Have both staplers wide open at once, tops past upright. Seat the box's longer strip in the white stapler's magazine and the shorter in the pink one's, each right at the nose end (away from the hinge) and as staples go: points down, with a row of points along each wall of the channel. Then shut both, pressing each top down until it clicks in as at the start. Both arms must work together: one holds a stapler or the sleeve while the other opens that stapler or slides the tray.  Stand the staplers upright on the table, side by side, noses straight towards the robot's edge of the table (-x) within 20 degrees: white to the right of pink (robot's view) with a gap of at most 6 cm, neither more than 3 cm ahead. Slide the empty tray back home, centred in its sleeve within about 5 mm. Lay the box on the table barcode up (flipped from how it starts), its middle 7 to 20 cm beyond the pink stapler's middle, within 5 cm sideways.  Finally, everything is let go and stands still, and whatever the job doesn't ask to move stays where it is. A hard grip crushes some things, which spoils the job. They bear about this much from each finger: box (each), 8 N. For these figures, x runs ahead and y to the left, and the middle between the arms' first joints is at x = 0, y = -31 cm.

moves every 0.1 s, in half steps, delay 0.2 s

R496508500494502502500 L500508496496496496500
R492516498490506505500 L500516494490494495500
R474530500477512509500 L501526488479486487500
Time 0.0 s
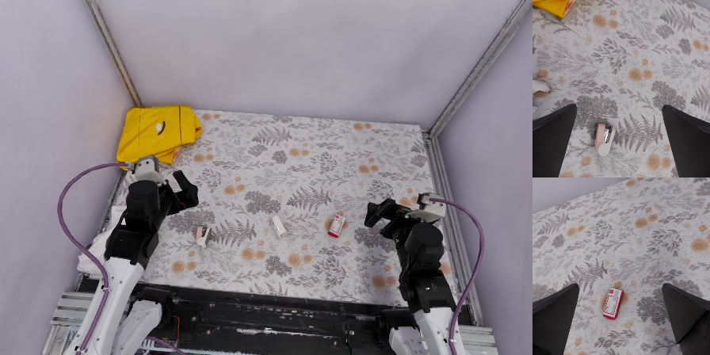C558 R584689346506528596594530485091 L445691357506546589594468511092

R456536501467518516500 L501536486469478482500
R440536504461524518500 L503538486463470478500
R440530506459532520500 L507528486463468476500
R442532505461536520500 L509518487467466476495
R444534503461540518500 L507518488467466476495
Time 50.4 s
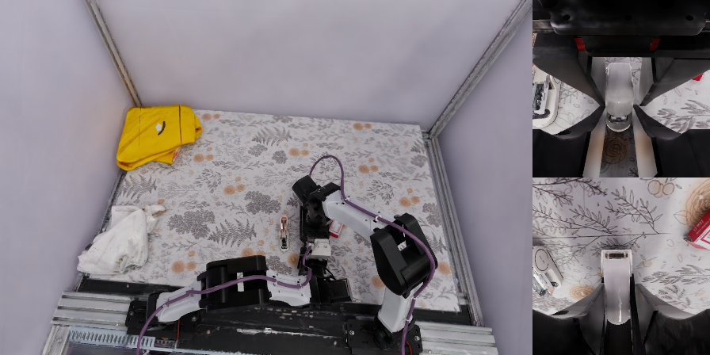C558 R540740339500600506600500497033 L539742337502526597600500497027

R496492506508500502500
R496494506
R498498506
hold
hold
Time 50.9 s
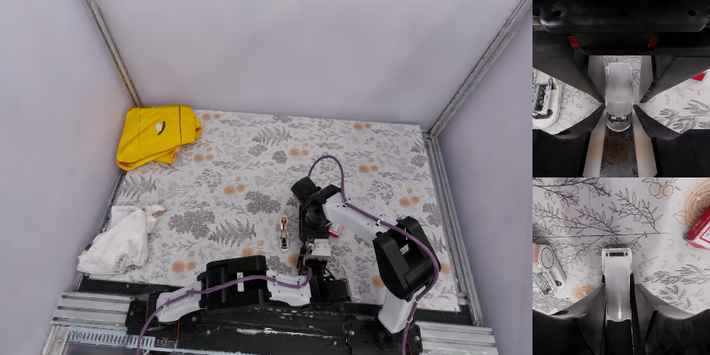C558 R540739340500599511600500497033 L539742337502526597600501498027

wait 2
R500500500500500500495
R502500500500500500495
R500500500500500500495
R500502500500500500495
R502502500500500500495
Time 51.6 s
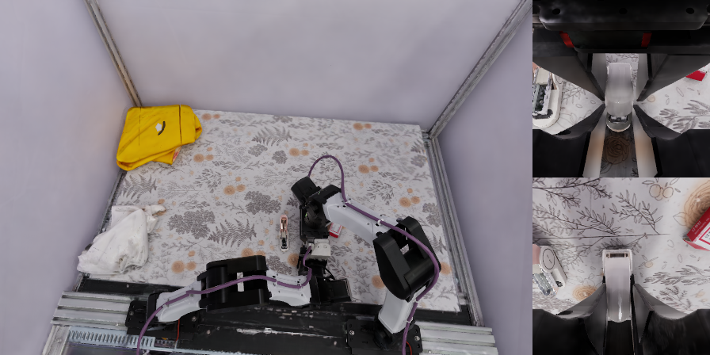C558 R540739340500599511600500497029 L539742337502526597600501498027

R502500500500500500495
R504500500500500498495
R504500498500500498495
R506500498500500498495
R506500498500500498495
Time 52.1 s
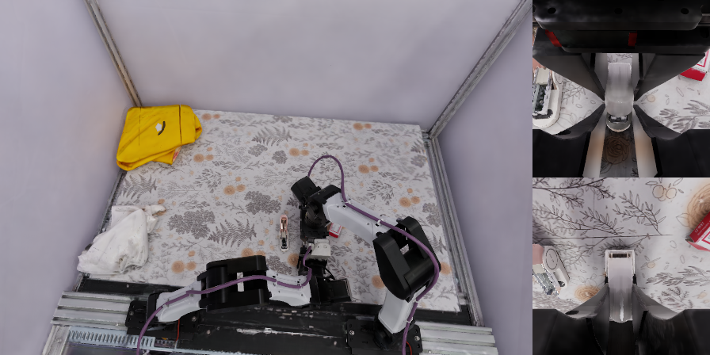C558 R539739340499599511600501497022 L539742337502526597600501498027

R504500498498500498495
R506500494492500498508
R507498488486500497500
R507492488470498498500
R505488488456498499500
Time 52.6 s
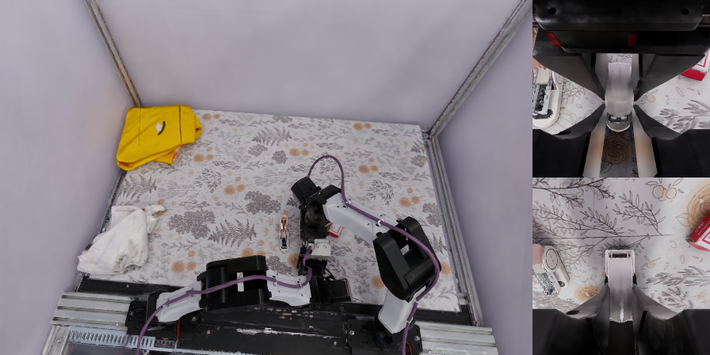C558 R539739340499599512600501497022 L539742337502526597600501498027

R504486492442498501500
R504486494436498502500
R504482500444498503500
R502478506454498503500
R503474514470500504500
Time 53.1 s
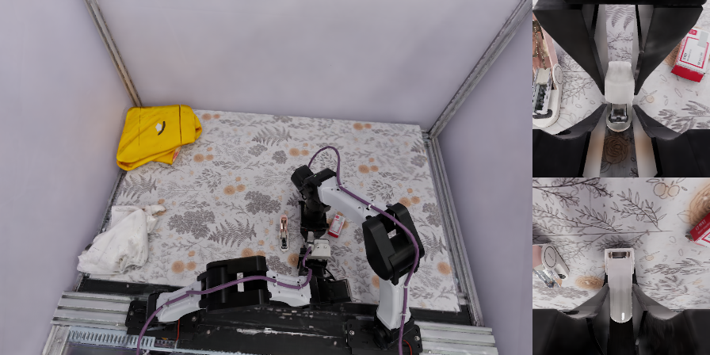C558 R539737341500599488600499497022 L539742337502525597600500498027

R503470524482500503500
R504472532488502503500
R504476538490502503500
R504490534490500503500
R504498528488500503500
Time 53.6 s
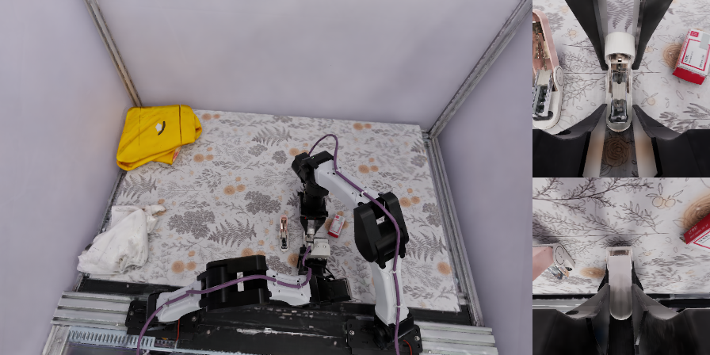C558 R539733347500597477600500498022 L539741338501525597600500499027

R503502524490502503500
R503500522494502502500
R503504524
R502506528
R502508532
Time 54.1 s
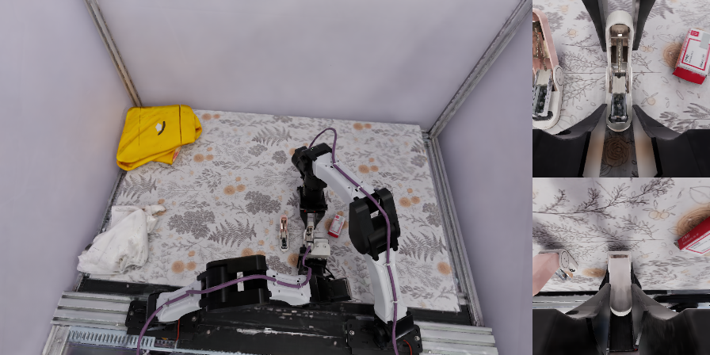C558 R539733349501596473600499498022 L539742338501525597600500498027

R502510536
R502512538
R502510534504502506500
R500508530504502506500
R500506526504502506500
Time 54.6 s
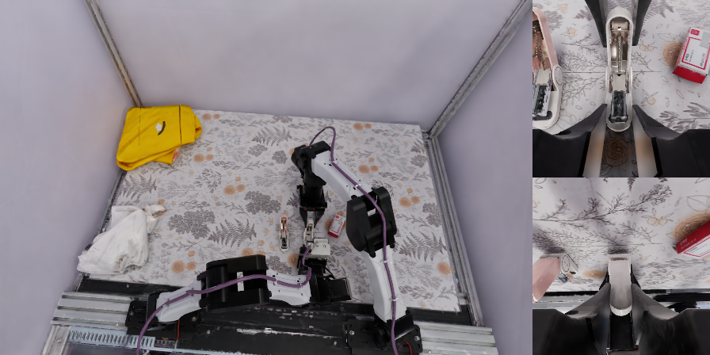C558 R539734351501596471600498498022 L539742338502526597600500498027

R500506526504502506500
R500506526504502506500
R500506526504502506500
R501506524504502506500
R501504518
R501502510
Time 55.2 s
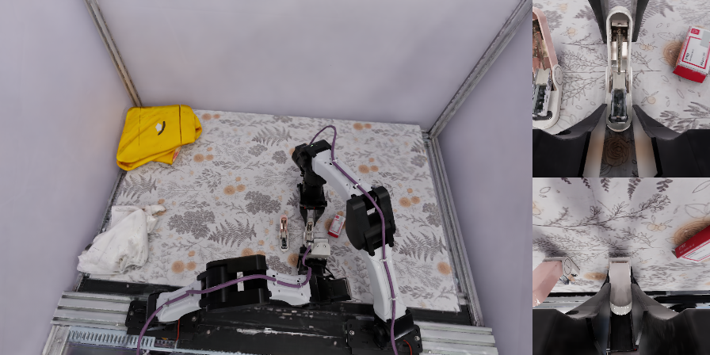C558 R539734353500596471600500498022 L539742338502526597600501498027

R500502506
hold
hold
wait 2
R500500500500500498520 L500500500502500498527
R500500498500500498520 L500498500502500498527
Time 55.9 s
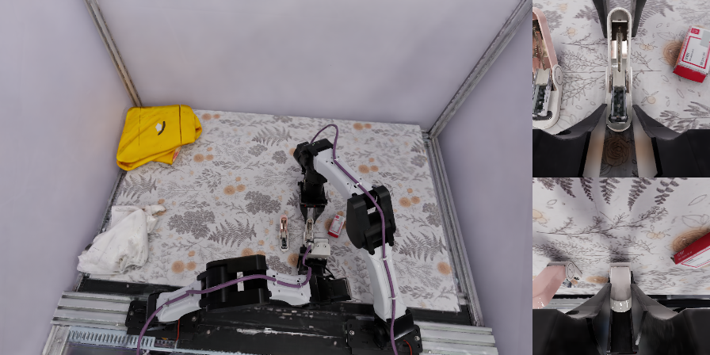C558 R539735354498596472600501497022 L539742338502526597600501498027

R500500496498500498516 L500500502502500498523
R497504480492498498500 L500500506
R493502476490498499500 L500500508
R495502476490498499500 L500500508
R497502478490498501500 L500500508
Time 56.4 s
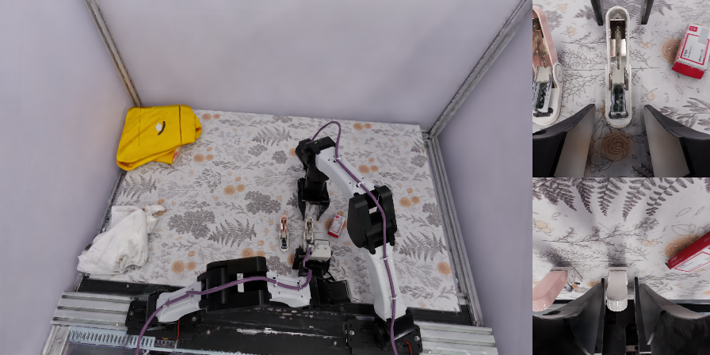C558 R540734358498597476600501496042 L539742337502525597600501497052

R497498484496498500500 L498498498
R495494490502498500500 L495498488
R496480496516498499500 L490492471
R494460506532498500500 L484486459
R493438512548500501500 L490476432
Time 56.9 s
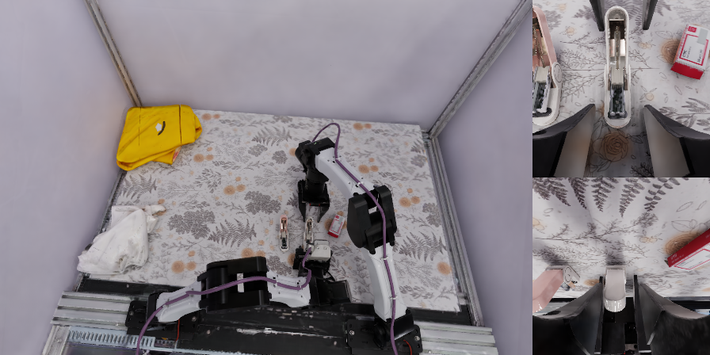C558 R541735356500596474600500497042 L539742337503525597600500497052

R489412525562502504500 L499466414
R488422531554502505500 L504466434
R502434528540512504510 L508464467500498492500
R517452523524520503510 L500476504499498490500
R551472511514534499512 L490466533493504478500
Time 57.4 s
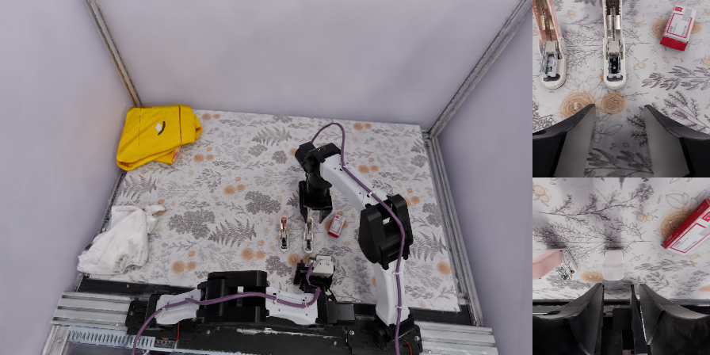C558 R541727353500600491600500499043 L540739323506527596600501494052

R574474506512542499505 L485448543488512467500
R593482509516548501500 L489422547483518453500
R595492514518548501500 L507410546481520445500
R569500518518538501500 L528420534487518449500
R549522517518532501500 L526430531489520453505
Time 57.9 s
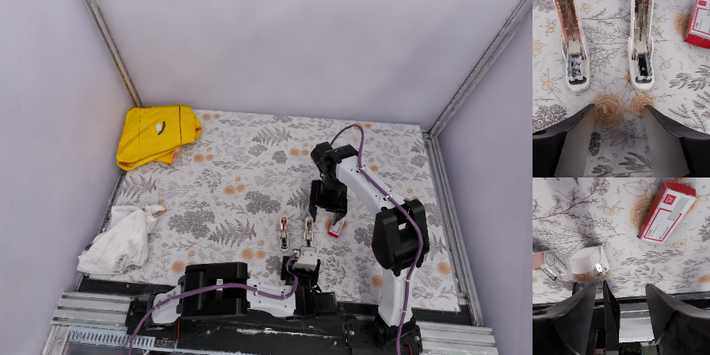C558 R553726351501600492598498479056 L530737329513537592599492490052

R539542514518530501500 L518438531489520455505
R535544510518526501500 L506442530490518459500
R523522519520520503500 L500424542487518453500
R512498535524516503500 L501412548485520447500
R502482538524510503500 L491410553483524443500
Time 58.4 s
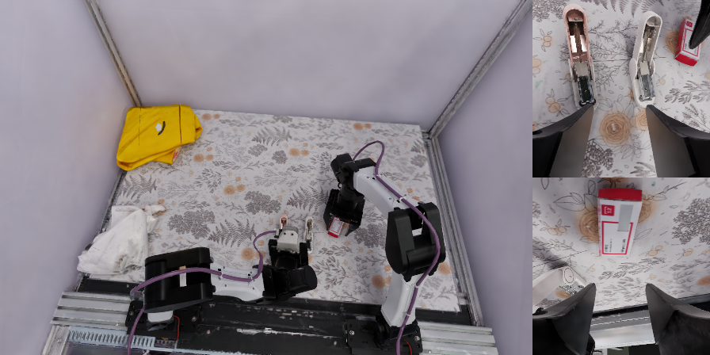C558 R562734346501599489594495466056 L527734333527544586595475483057

R500478532522508503500 L485408559480524441500
R502480526518506501500 L487408557482528441500
R501482522516506501500 L489408553482532441500
R503484520512506501500 L504422532489528455500
R505490514508504500500 L504420530489528455500
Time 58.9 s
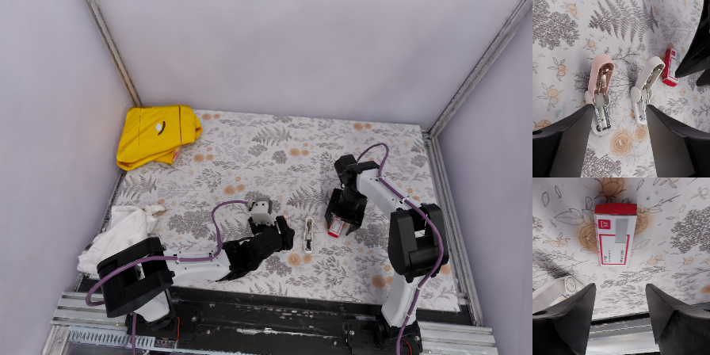C558 R562735349500600495593498462056 L518725345545547576584449482057

R504498506 L500418534489530455500
R504502502 L500426530494526458500
L485418545493522456500
L488412541493526454500
L498416530496524458500
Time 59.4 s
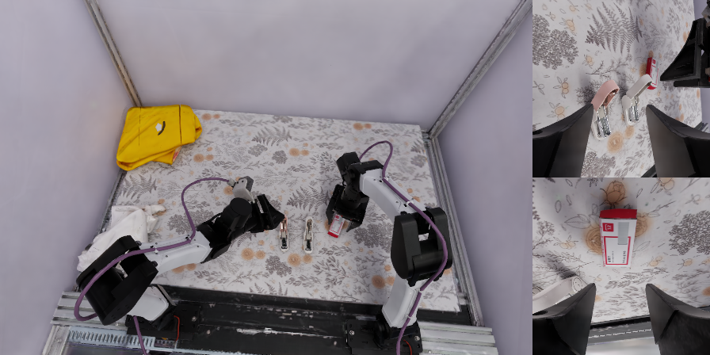C558 R563733351500600500592500460056 L511719353561546565571431483057

L489406547495522454500
L491398551495526450500
L501402546499524456500
L491406557497522454500
L491410551493526452500
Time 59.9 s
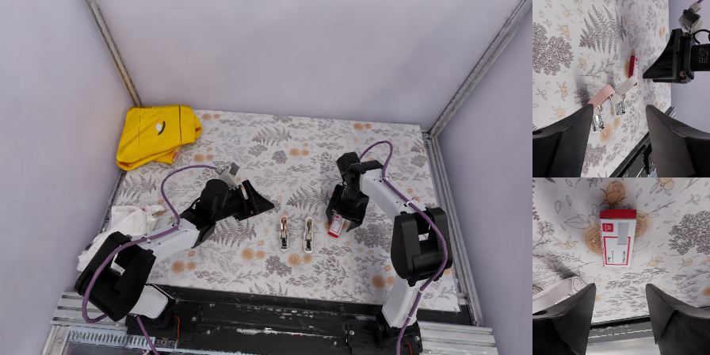C558 R563733351500600500592500460056 L504714359574541553555418486057

L487410555491530448500
L477410559489528447500
L490420539498524458500
L496422528498526460500
L497424524500526462500
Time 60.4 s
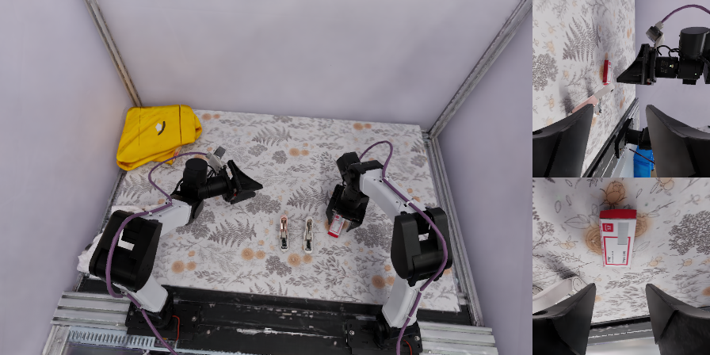C558 R563733351500600500592500460056 L497708370587528542533406494057

L492426533500524464500
L486440535500518468500
L488446529502514472500
L491450525505514476500
L493452524507512478500
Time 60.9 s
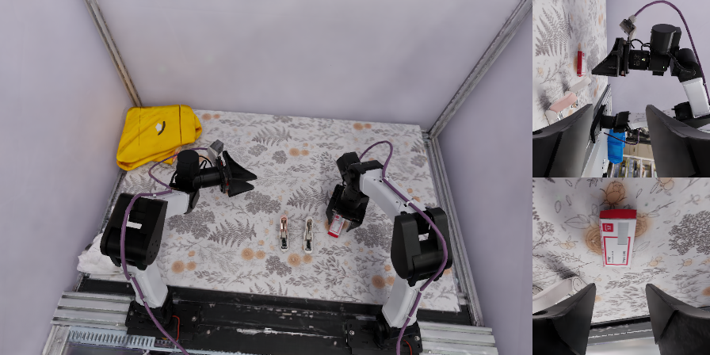C558 R563733351500600500592500460056 L495704373594514530514401501057

L492454529507510480500
L490456531507508482500
L491458525509506485500
L493460520511504489500
L497462516512502491500
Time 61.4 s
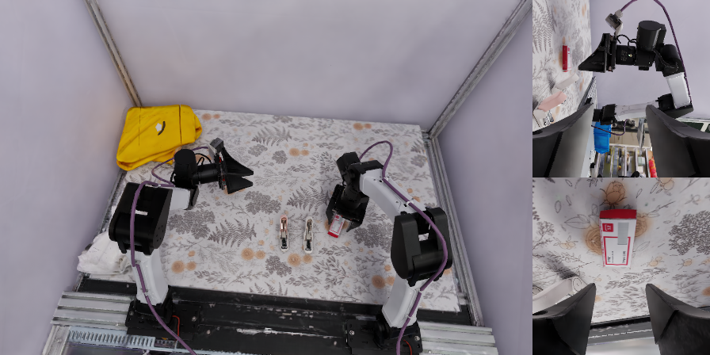C558 R563733351500600500592500460056 L494702376597505524504400505057

L499464516512502493500
L499470518512500495500
L499472518510500495500
L497476516510498495500
L497486510506498498500
